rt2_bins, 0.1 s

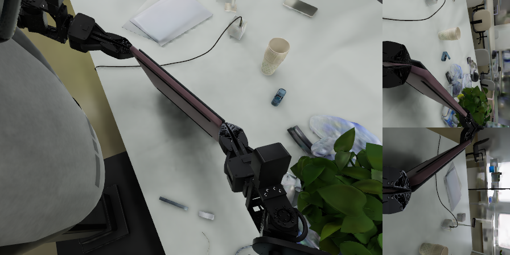R 365 -19 219, 14 91 -39, 99 -15 0, 0. L 218 289 223, 80 -47 -38, -51 -86 0, 0. Camera 205 -188 706, 15 37 -92, 93 -37 0

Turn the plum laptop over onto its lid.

0 126 127 128 129 128 126 255 127 127 128 129 128 126 255
